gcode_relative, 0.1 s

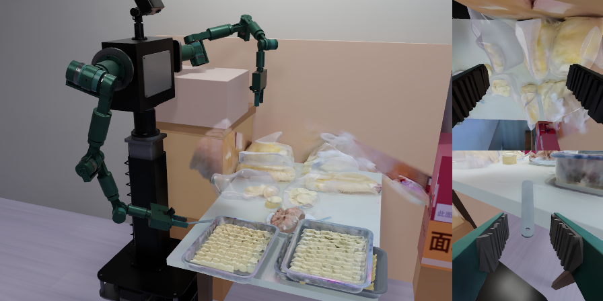R 195 -114 9, 78 51 -36, 54 -84 0, 41. L 362 478 453, -1 -1 -100, -5 100 -1, 80. Camera 960 -1608 967, -33 88 -34, 94 35 0

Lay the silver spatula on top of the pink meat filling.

T1 G91 G1 X2.2 Y0.6 Z0.8 A0.0 B0.2 C0.0 S42.3
